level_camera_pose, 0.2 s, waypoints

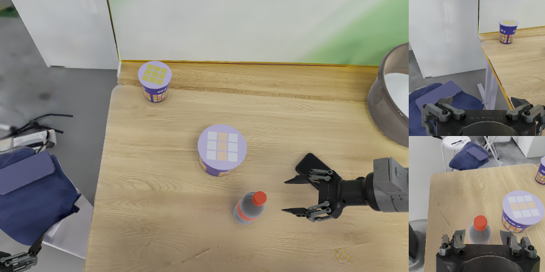R 252 672 185, -63 77 14, 21 0 98, 61. L -324 763 127, 18 58 80, 98 1 -22, 103. Camera 907, 9 90 43, 99 -10 0
R563668296437577514521500598061 L419691282518558580598501478103

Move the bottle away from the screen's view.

R562668296437577514521500598060
